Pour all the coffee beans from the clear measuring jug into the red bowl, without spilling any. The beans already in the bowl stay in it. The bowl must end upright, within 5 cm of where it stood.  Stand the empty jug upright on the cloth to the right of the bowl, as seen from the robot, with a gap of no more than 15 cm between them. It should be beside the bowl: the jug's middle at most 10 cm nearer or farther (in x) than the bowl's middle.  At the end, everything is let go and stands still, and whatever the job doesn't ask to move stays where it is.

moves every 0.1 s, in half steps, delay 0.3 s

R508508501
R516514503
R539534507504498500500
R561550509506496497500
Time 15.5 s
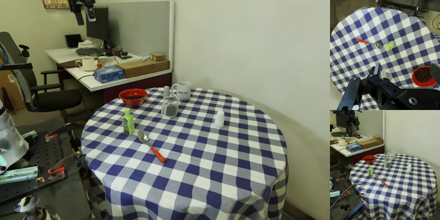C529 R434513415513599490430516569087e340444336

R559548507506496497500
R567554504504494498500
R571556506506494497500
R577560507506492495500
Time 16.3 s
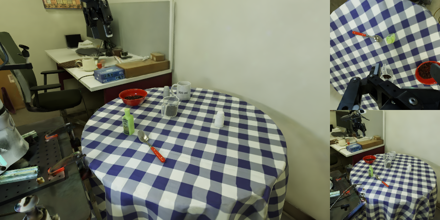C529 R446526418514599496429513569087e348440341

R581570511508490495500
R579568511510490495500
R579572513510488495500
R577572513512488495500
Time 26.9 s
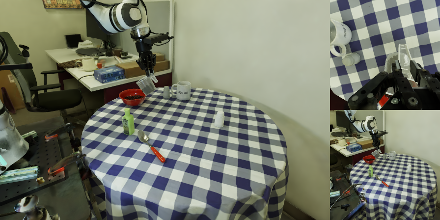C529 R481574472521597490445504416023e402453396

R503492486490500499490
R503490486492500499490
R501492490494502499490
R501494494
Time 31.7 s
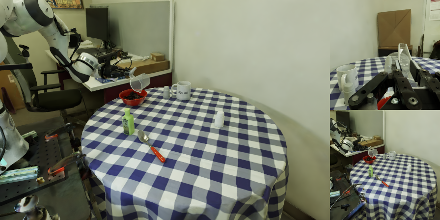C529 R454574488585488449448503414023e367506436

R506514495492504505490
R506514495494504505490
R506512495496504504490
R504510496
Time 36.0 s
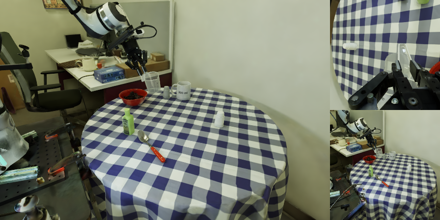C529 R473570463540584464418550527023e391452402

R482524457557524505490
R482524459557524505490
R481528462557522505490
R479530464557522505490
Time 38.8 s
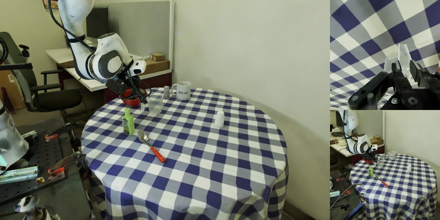C529 R473601452532591525436501577023e407456397

R496502498
R496500496
R496500496
R496500496
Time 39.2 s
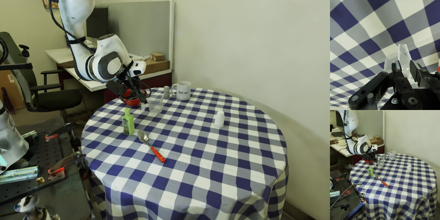C529 R473602452533591527437500577023e407457398

R498500496
R498500496
R498500496
R498500496
R498500496
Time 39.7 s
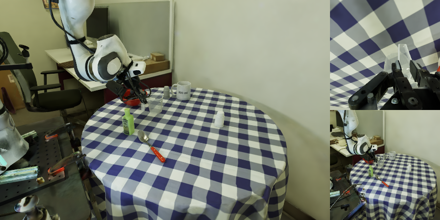C529 R473602452533591527437500577023e407457398

R498500496
R500500496
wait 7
R500498498498500500530
R500498498498500500530
R500498498498500500530
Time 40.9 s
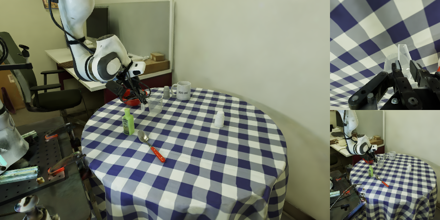C529 R473602452533591527437500577023e407457398

R500496502500500500521
R501494508500498500513
R501494508500498500505
R501494508
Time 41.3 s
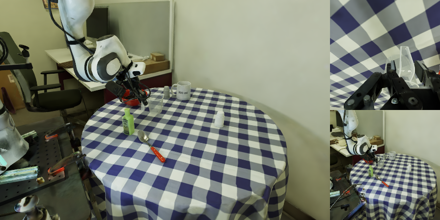C529 R473602451533591526437500578043e407457398

R501496508
R501498506
R500500504
hold
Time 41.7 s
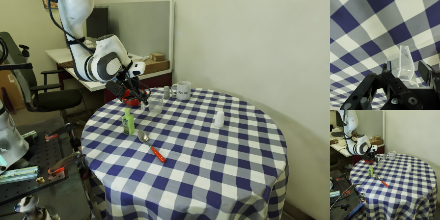C529 R473602451533591526437500578052e407457398

hold
hold
R500488498500500500506
R495476494500500500506
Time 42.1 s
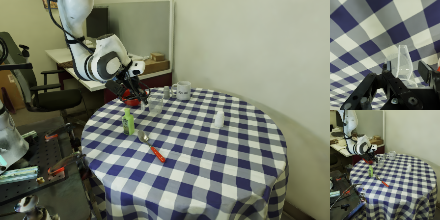C529 R472601452532591526437500578052e407456398

R491440491500500500514
R487410487500500500510
R482384483500500500517
R478370480500498500509
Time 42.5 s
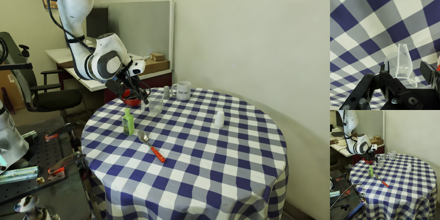C529 R473599452533591526437500578061e405454395

R478390480500498500518
R478414478500498500510
R478452480500498500508
R480482482
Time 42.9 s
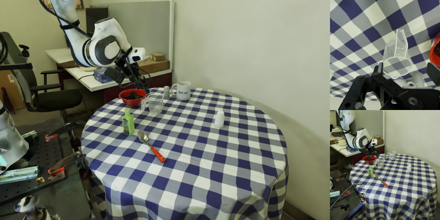C529 R474583453533591526437500578079e399447386

R485500485
R489506487
R491506491
R493504493
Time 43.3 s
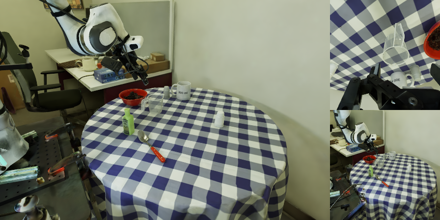C529 R472576452533590527437500578088e395442379

R495502494
R498500496
hold
hold
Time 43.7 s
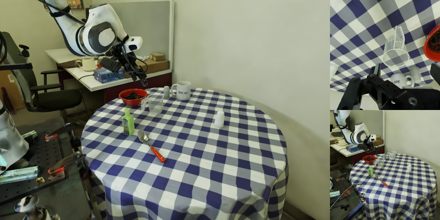C529 R471577450533591526437501577087e394442379

hold
hold
hold
hold
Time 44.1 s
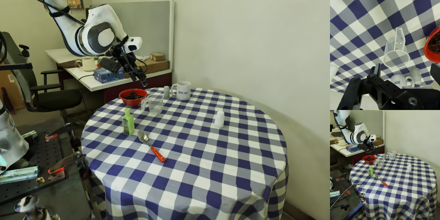C529 R471577450533591526437501577087e394442379

hold
hold
hold
hold
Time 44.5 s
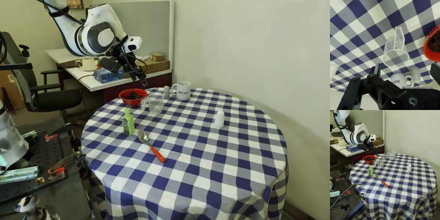C529 R471577450533591527437500577087e394442379

hold
hold
hold
hold
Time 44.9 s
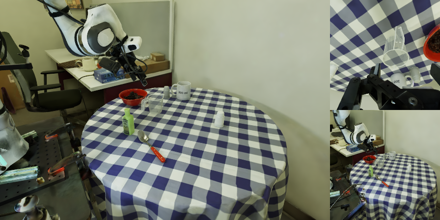C529 R471577450533591527436500577087e394442379

hold
hold
hold
hold
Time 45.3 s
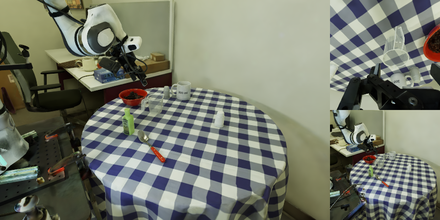C529 R471577450533591527436500577087e394442379

hold
hold
hold
hold
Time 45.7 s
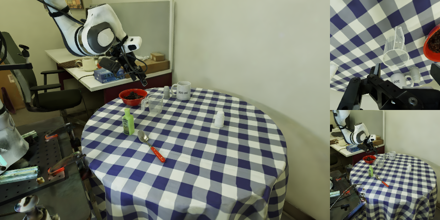C529 R471577450533591527436500577087e394442379

done
